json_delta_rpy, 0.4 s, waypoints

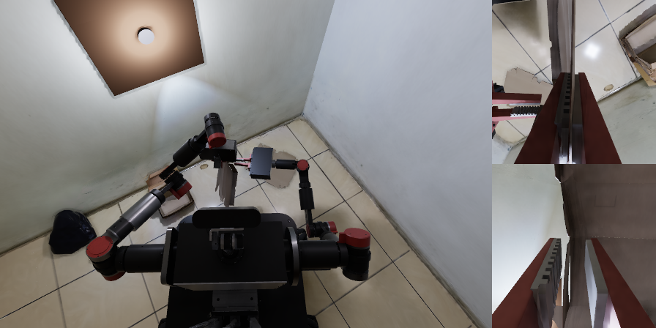R 446 -11 452, 17 97 -16, -99 17 -1, 14. L 382 57 546, -1 0 -100, 11 99 0, 1. Camera -129 -40 1490, 48 -1 -88, -2 -100 0

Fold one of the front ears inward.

{"right": {"position": {"x": -0.1, "y": -6.0, "z": 2.0}, "rotation": {"roll": 0.1, "pitch": -0.1, "yaw": -0.4}, "grip": 0.22}, "left": {"position": {"x": 1.2, "y": 1.6, "z": 1.7}, "rotation": {"roll": 0.3, "pitch": -0.5, "yaw": 0.0}, "grip": 0.00}}
